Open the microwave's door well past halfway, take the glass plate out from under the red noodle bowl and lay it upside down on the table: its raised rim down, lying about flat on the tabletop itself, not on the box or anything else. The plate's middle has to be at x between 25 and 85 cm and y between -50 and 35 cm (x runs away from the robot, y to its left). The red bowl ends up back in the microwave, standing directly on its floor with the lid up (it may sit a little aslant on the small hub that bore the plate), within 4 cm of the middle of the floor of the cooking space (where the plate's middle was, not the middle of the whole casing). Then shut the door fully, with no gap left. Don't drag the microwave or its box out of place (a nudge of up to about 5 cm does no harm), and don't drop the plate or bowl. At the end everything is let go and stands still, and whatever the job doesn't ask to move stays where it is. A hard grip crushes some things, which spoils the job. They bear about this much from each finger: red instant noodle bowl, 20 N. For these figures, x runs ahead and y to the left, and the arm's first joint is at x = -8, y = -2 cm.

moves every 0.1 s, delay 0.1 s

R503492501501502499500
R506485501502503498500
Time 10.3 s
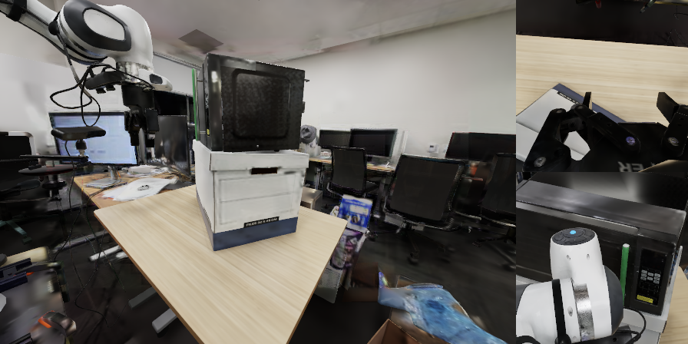C513 R416521382501600494415504553088e348436287

R514466503504508496493
R521448504506512494493
R527433502507515493489
R528424499507517492500
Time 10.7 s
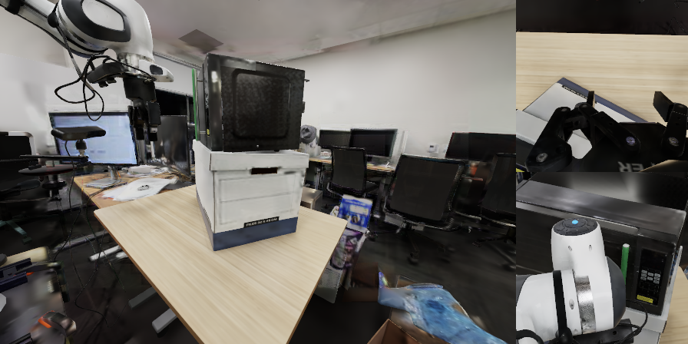C513 R419513384504600499419504559081e347436287

R529421498507518492491
R529421498506518492500
R529423498506518492491
R530424499505518492495
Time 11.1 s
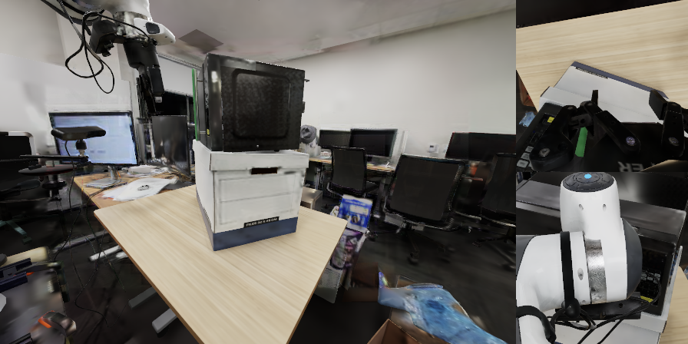C513 R428491386513599509430503571071e345436286

R530425499505519493491
R531425501505519493495
R531428502504518493491
R531432503503517494495
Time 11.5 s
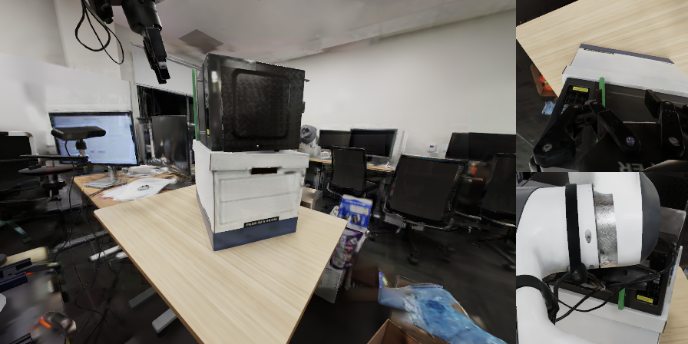C513 R436469386523596515444500583061e345436288

R525446503502514495493
R521458503501512497500
R514475501499508498500
R509486499497506500500
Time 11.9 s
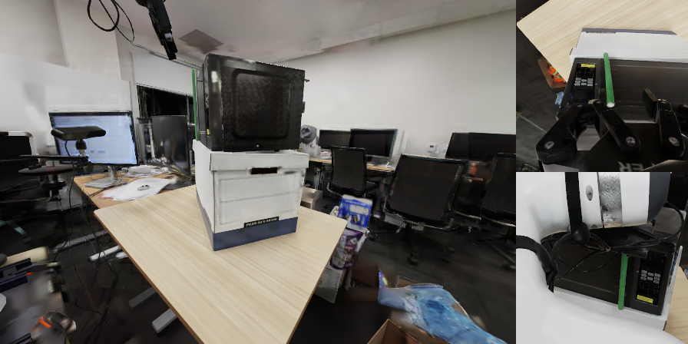C513 R442453388530594518454498589055e347434293

R506493497497504500500
R504495497497503500500
R503495496497503500500
R503495495497503500500
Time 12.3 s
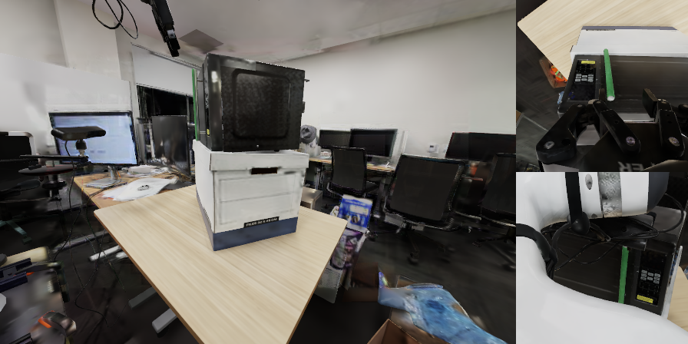C513 R443452389530594518456498590055e348434295

R502496497497502500500
R502498498
hold
hold
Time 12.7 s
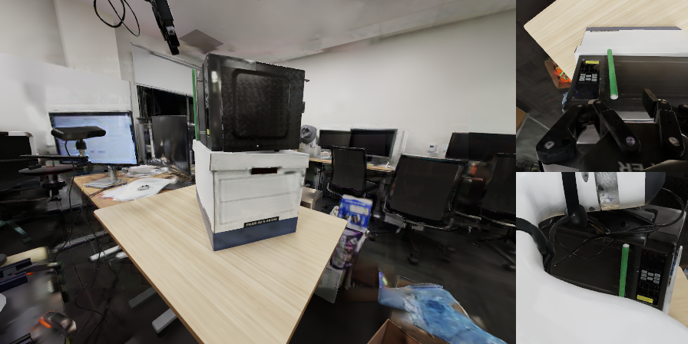C513 R444451388531594515457500590055e348434296

hold
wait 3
R503504501500500501500
R506508502499501502500
R514517505498501505494
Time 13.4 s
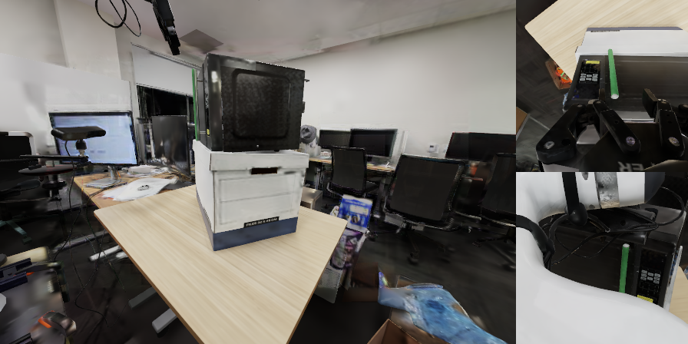C513 R444451388531594514458500591055e349433297

R521525508498502507494
R524530510498502507493
R524531511498502508500
R518529510500501506500
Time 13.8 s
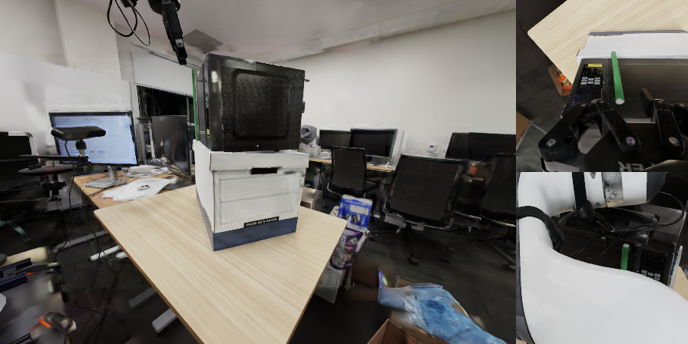C513 R449458388526596509460502592047e353432300

R513526509501500504500
R508519508503499502500
R505515508504499500500
R502510506505499500500
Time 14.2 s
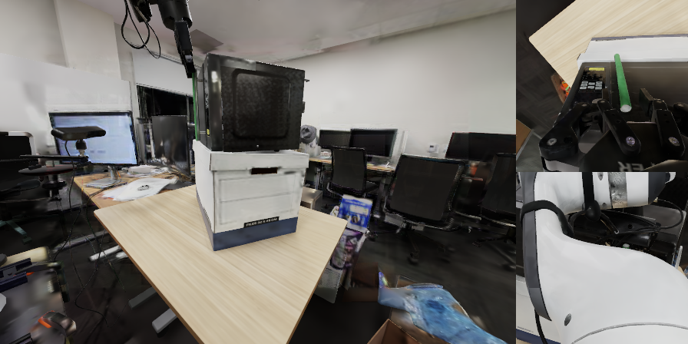C513 R453465390522597505461504592046e357432304

R501508505505499500500
R500506505505499500500
R500505505505499500500
R500505505505499500500
R500505505505499500500
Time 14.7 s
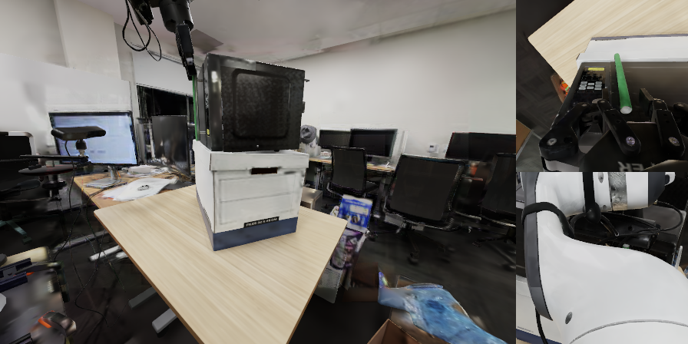C513 R453467390522597506461503592046e357432304

R499504503504499500460
R497503501503499500460
R496501500502499500460
R497499500501499499467
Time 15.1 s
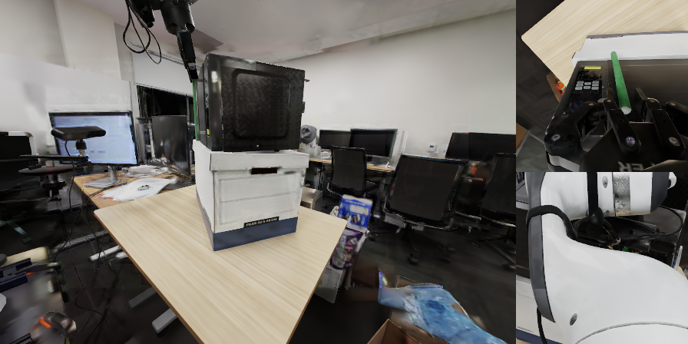C513 R454468391522597509461500592028e356432303

R498499500500499499477
R499499501499499500484
R499499501499499500484
R499499501499499500484
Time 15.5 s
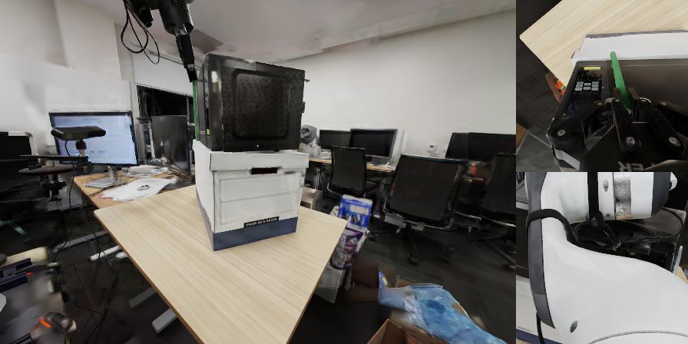C513 R454468391522597510461499592016e355432302

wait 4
R495499499499501500490
R491499498
R477499496499507500490
R464500493499512500490
R449500491500516501490
R436500490500518501490
R428500490500518502490
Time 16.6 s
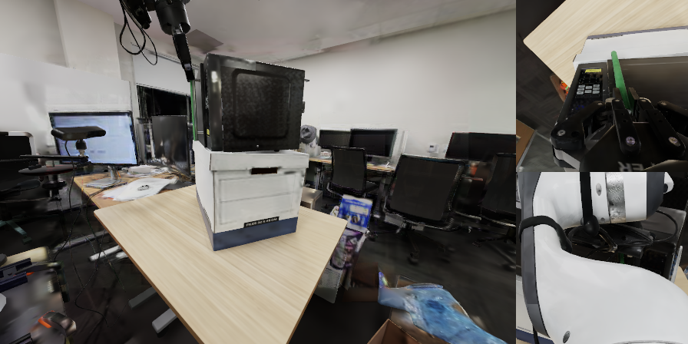C513 R451468390524597508468500595016e353432301

R425500493501518502490
R435500498502516500490
R443500501502515500490
R461500502502511500490
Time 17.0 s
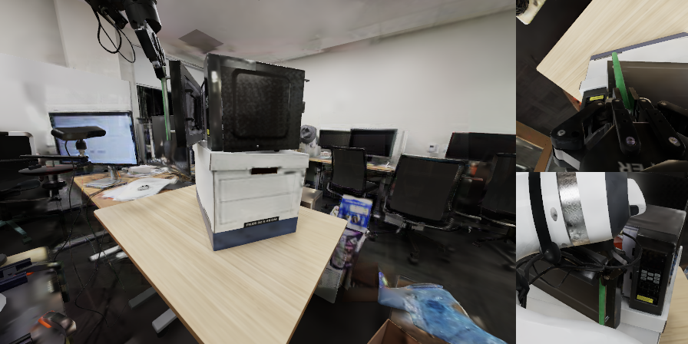C513 R430468387524597503483501599016e344435294

R463500504502511500490
R462500506502512501490
R456500508502513501490
R465500507502510501490
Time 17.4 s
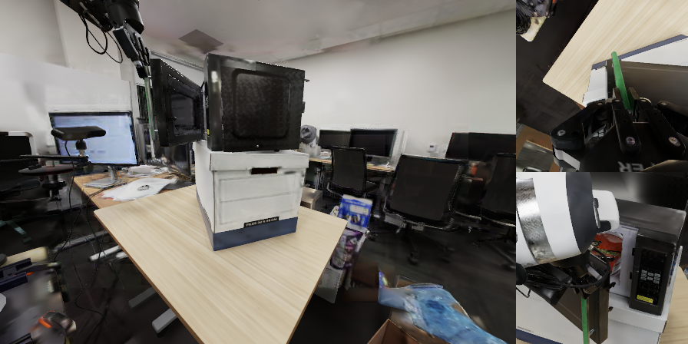C513 R418469388524597501492501600016e339437292

R464500509502511501490
R463500511502512501490
R458500513501513501490
R467499510501511501490
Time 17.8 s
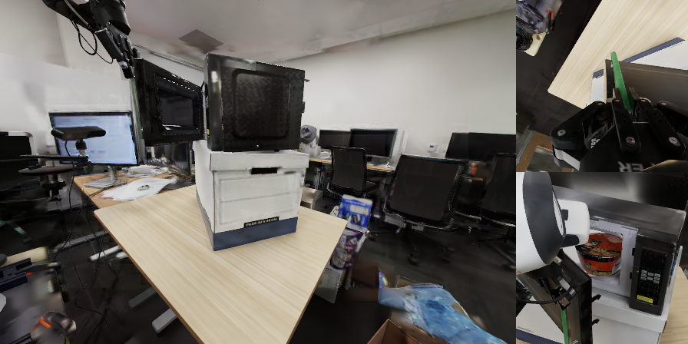C513 R407469390525597500500499600015e335438290

R467499513500512502490
R465499515500513502490
R461499518500514503490
R470499514499512503490
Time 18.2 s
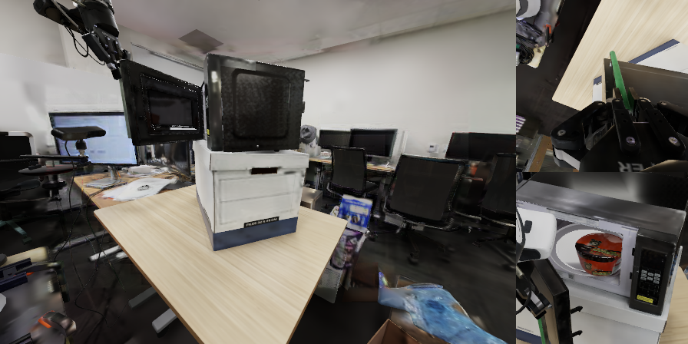C513 R395469394526597500509498600015e333439291

R470499516499512503490
R469499518499514503490
R464499522499515503490
R471499518499512503490
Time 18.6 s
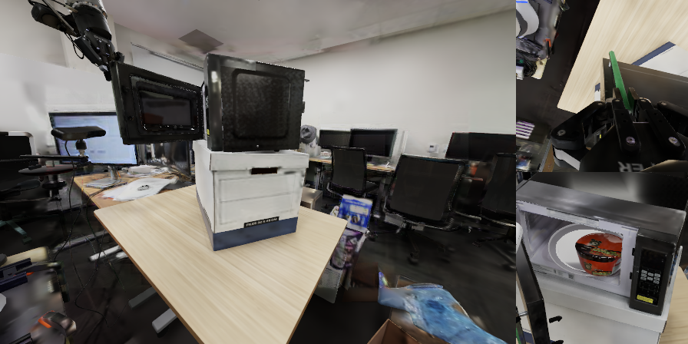C513 R386469400526597499517497598015e333439293

R470499521498512503490
R469499523498514504490
R465499528498515504490
R472499522498512504490
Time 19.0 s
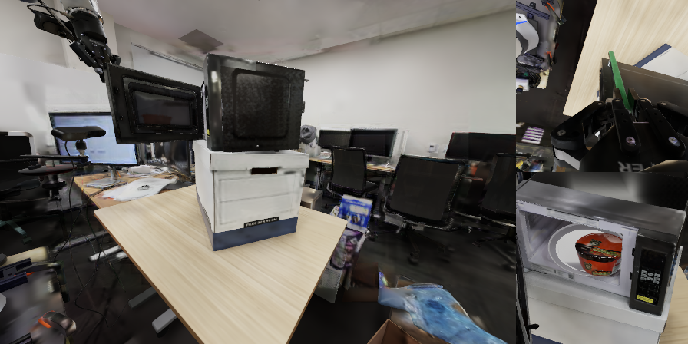C513 R377469406526597497526496596015e333438298

R472499525498512504490
R471499529499513504490
R467499534499514504490
R473499528499511504490
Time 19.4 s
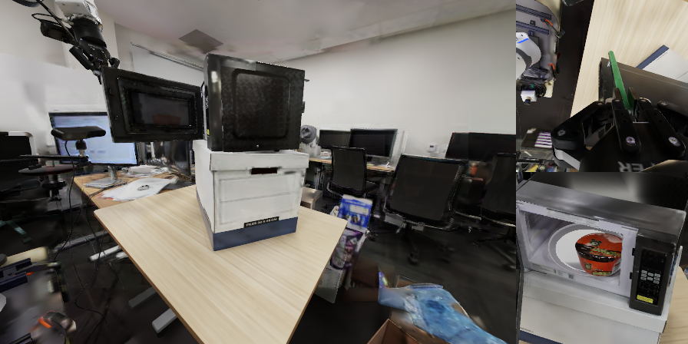C513 R369469413525597495535496593016e336436305

R474498530498512504490
R475498532498513504490
R473498535498514504490
R473498539498514504490
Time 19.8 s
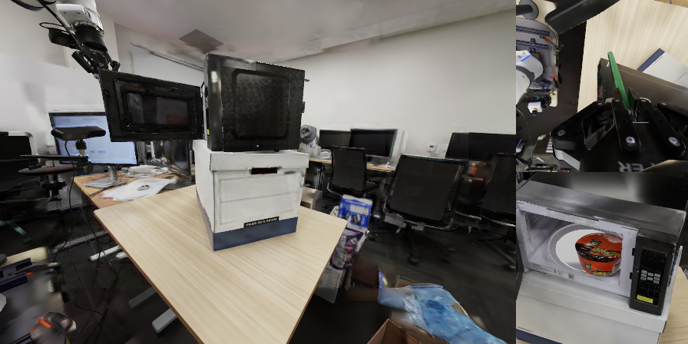C513 R361469422524597494544495590016e341435314

R473498539498513505490
R480498530498510506490
R484498524499509509490
R487498518499508510490
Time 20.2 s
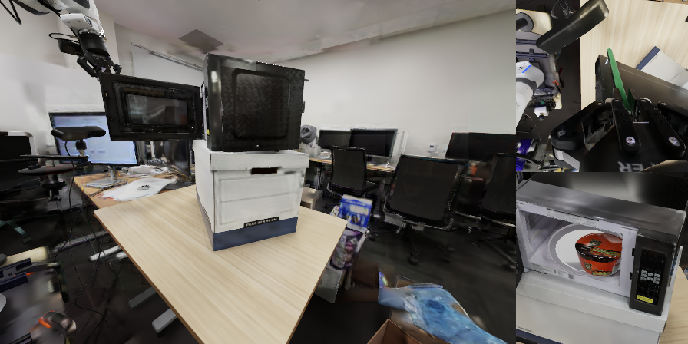C513 R355469432527596491551494586016e355434327

R490498513500507508490
R493498508500506507490
R495498503500506505520
R497498500499506504520
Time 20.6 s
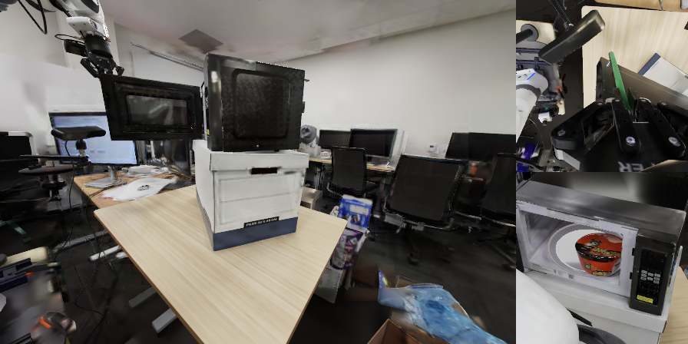C513 R353469436522597490553496585016e366436335

R498498499499506503520
R501497499500505503512
R506497501500504502500
R508497501500503501500
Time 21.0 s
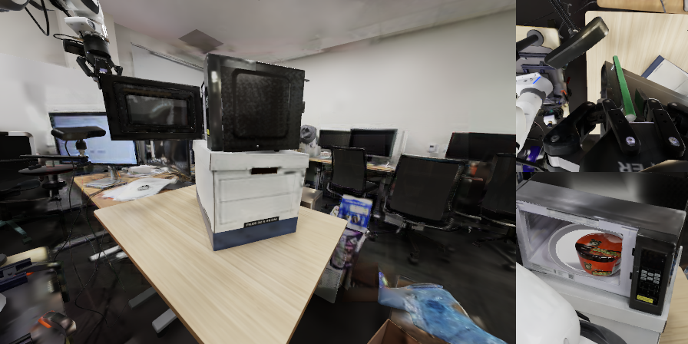C513 R351469436520597489556498583036e367436337

R507498500
R504499500
hold
hold
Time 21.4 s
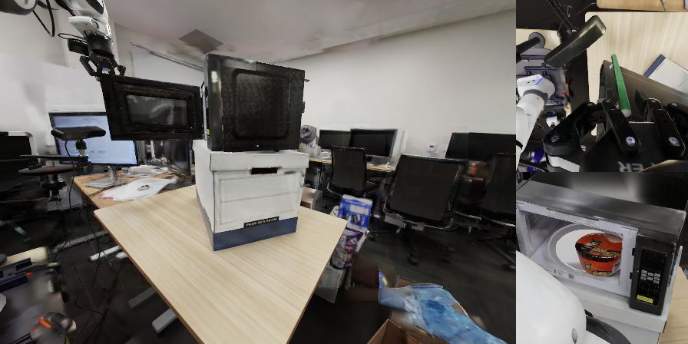C513 R353469436518598488558499582036e369437338

hold
hold
R501495500502499501500
R501489500503499504500
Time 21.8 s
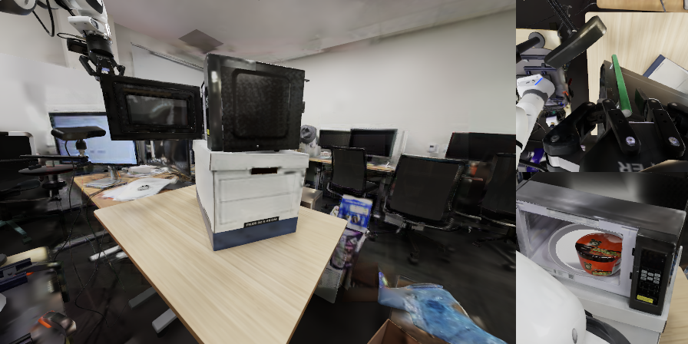C513 R352469436518598488557499582036e368437337

R500475500507498510500
R498463501510497516500
R498452503514496519500
R499446505517496520500
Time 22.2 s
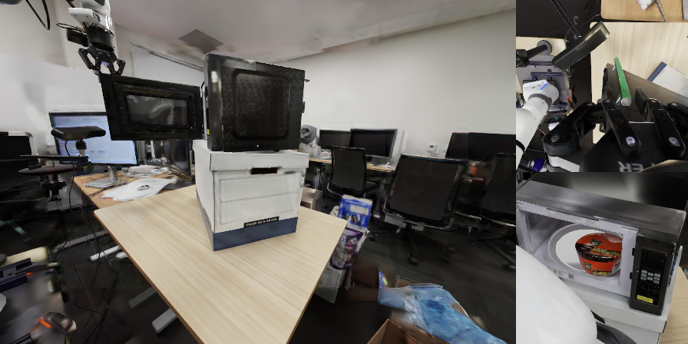C513 R352462435507599492557503582036e367435334

R505450500517498515500
R512456494517501510500
R521471484515505502500
R527483475513508495500
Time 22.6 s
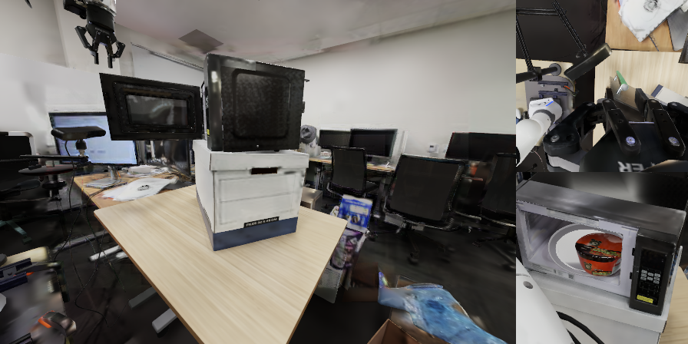C513 R353447433487599505555504583036e357434327

R529494470510509492500
R529501466509510490500
R530504464508510490500
R532505464509511490500
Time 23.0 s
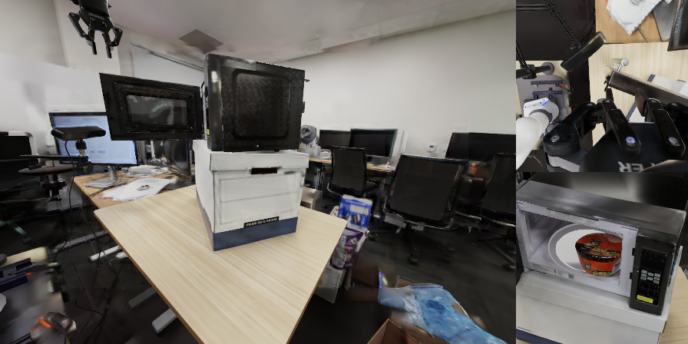C513 R360443424493599512562495578036e343434318

R526505474508508493500
R526505474508508493500
R528504472509508493500
R532503468509509492500
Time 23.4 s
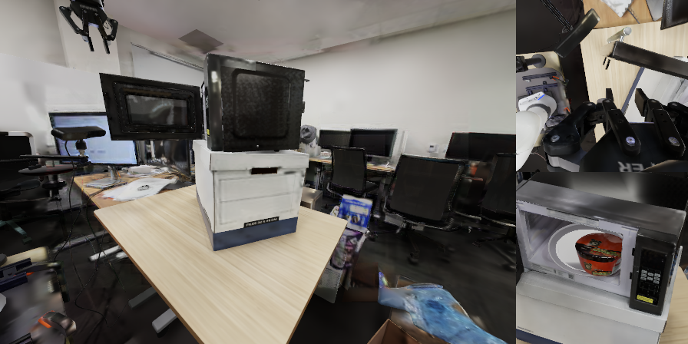C513 R367444414503599515568487572036e331438310

R527502474508507493500
R528502472508507492495
R531503469508508491495
R535503464508509490495
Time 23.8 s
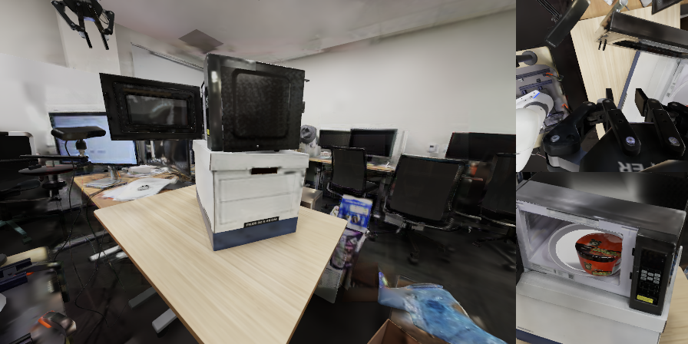C513 R374444405510598519573480565033e323442305

R529502471507507492500
R530502469507507491500
R532502468507507490500
R536502463508508489500
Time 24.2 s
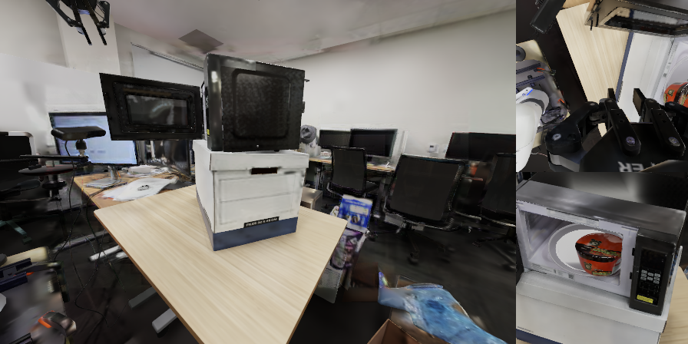C513 R381445396519596521577472557031e317446301

R530501470507506491500
R528501471507506492500
R527501473506505492500
R527501475506505492500
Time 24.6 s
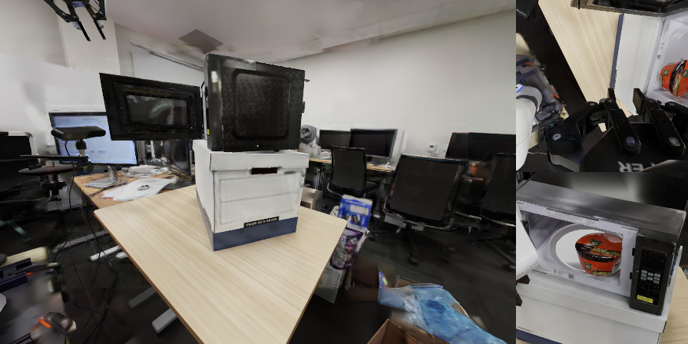C513 R388445387527594523579465550031e311451297

R525500477505504492500
R523500480505504493500
R520499484505503494500
R519499486504502495500
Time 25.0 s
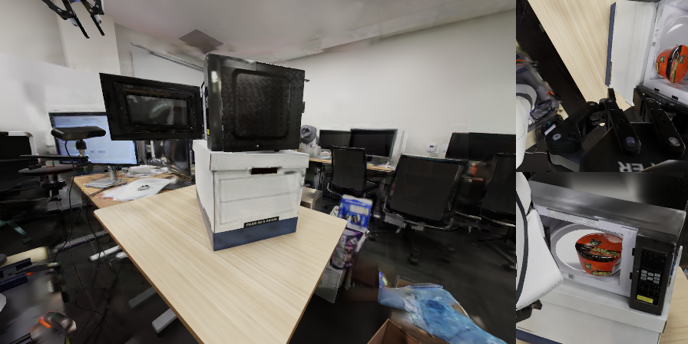C513 R393446382533592523580460545031e308454295

R518499488504502495500
R518498488504501495500
R517498489504501495500
R517497488504501495500
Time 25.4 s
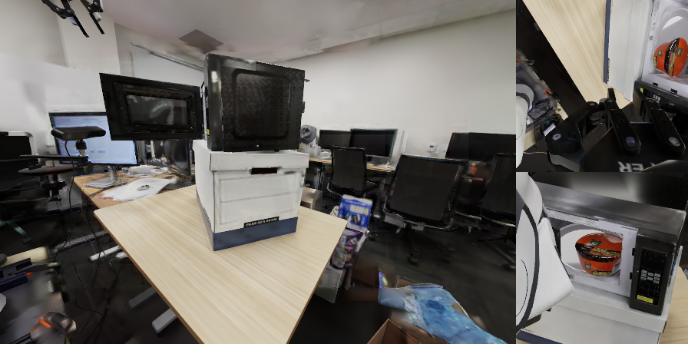C513 R395446379535591524580458542031e306456294

R516497489503501495500
R514497492503501496500
R513498494503500496500
R512497496503500497500
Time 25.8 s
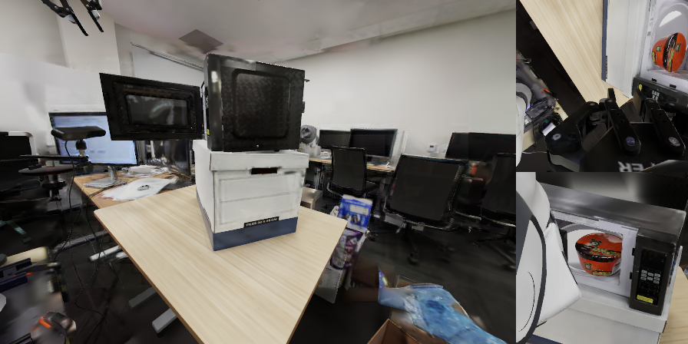C513 R396446377537590523580456541031e305457294

R512497496503499497500
R511497496503499497500
R511497496503499497500
R509498496502500498500
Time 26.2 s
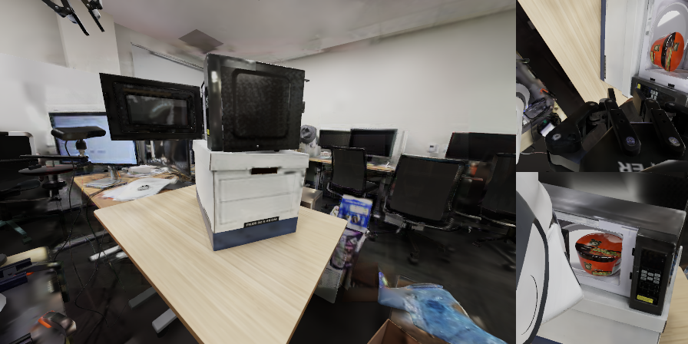C513 R397446377538589524580455540031e305458294

R505499498
R502500500
hold
hold
